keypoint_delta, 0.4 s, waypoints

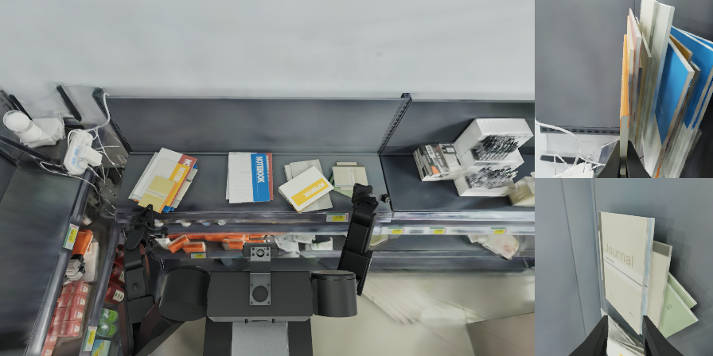R 407 1162 627, -1 56 83, 0 83 -56, 26. L -442 1167 528, 17 -1 98, 0 100 1, 3. Camera 1238, 2 87 50, 100 -3 0

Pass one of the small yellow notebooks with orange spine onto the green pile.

R467497481476464512481484515 L519478488503487501502496500
